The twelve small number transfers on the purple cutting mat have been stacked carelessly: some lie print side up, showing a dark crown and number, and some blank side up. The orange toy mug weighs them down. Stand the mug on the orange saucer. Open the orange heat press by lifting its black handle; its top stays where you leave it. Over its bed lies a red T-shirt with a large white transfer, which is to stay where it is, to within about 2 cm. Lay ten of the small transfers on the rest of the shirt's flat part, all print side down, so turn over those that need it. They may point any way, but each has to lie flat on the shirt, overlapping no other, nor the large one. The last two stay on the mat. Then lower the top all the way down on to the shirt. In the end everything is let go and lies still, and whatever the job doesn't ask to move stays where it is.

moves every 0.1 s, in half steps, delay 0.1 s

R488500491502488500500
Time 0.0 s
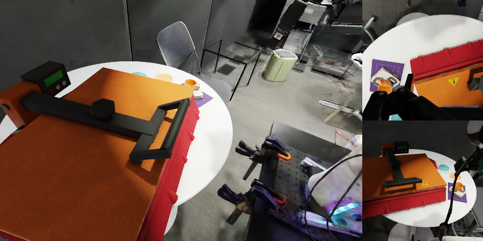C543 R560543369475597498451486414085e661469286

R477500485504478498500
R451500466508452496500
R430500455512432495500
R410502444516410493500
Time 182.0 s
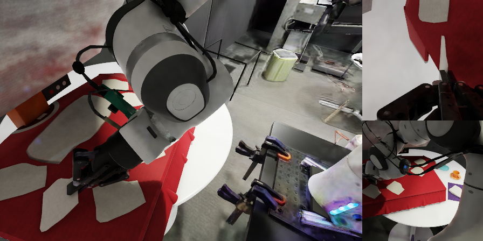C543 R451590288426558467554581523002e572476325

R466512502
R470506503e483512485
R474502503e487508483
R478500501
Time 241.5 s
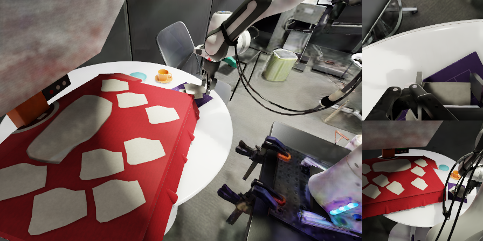C543 R540620441500600502523502403063e593484360

R503328478
R488360449
R473398425
R447444385494502500490
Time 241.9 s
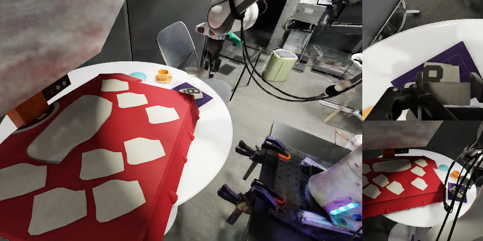C543 R538601440500600503524503403063e595476353

R424476356494504500490
R409490338494506500490
R402492331496508500490
R401490335498508500490
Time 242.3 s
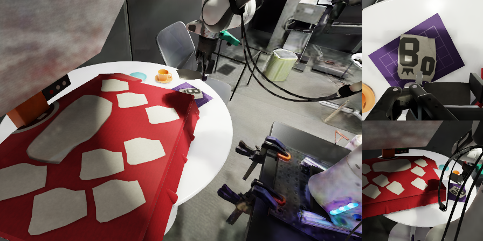C543 R522600416501600500525500403063e593472344

R403486341500508500490
R405486348502508500490
R407486350502508500490
R409486354502508500490
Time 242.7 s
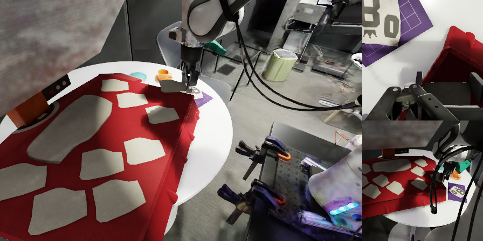C543 R508600395500600499524499403063e589470338

R408486356504508500490
R406488358504508500490
R404488358504508500490
R406490366502506500490
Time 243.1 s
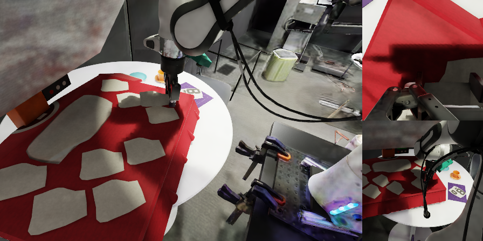C543 R491599369500600499523499403063e584470331

R406492374502506500490
R420506406502506500490
R437524433502508498490
R459536468500508496490
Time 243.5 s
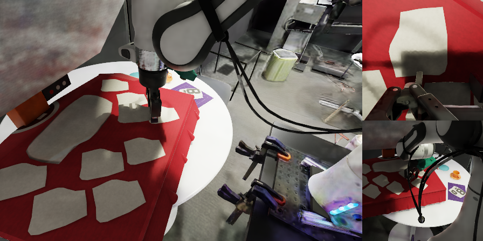C543 R482599353499600500524500403063e580471328

R474542491500506498490
R480536503500506498490
R484528507502506500490
R486516507502506500490
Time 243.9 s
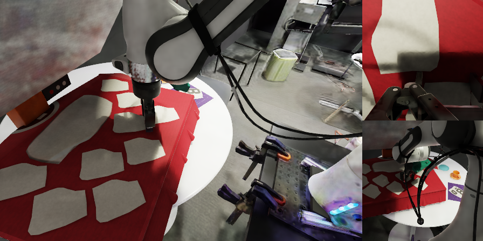C543 R480605351500600499523499403063e577474329

R486508505502506500490
R486502503502506500490
R486498503502506500490
R488498503
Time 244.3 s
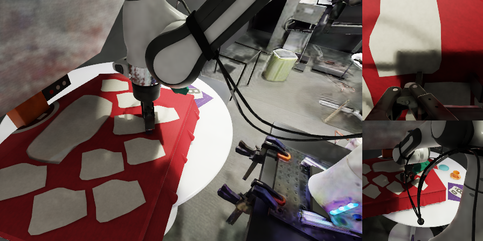C543 R480606352500600499522499403063e576475329

R488498503
R488498503
R490500504
R494500502
hold
